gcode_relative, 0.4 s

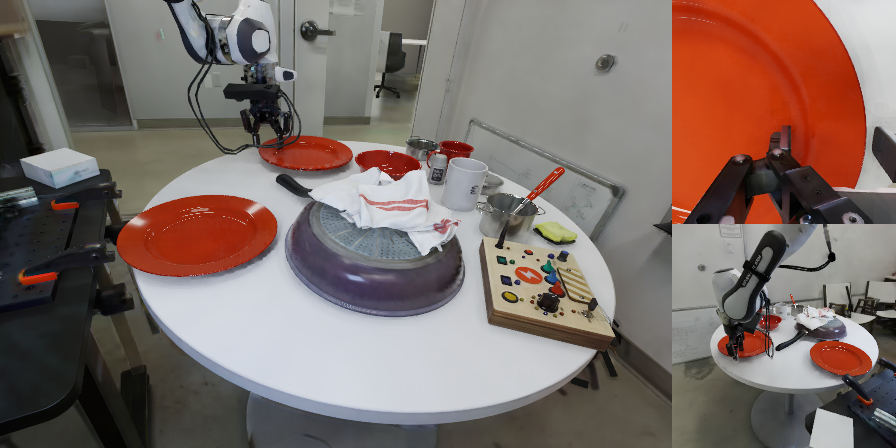R 571 331 26, 6 -5 -100, -78 62 -8, 62. Camera 315 -607 365, 39 76 -52, 90 -42 7

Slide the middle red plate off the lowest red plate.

G91 G1 X-0.3 Y-0.1 Z-0.1 A0.1 B0.3 C0.1 S5.0
